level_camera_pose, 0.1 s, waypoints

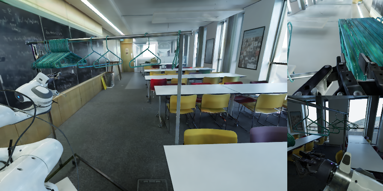R -667 131 1091, 16 -25 96, -99 1 16, 30. Camera 731, -1 29 96, 100 3 0
R333533523516475596401501516030

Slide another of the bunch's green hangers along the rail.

R332531523517476595402500518030
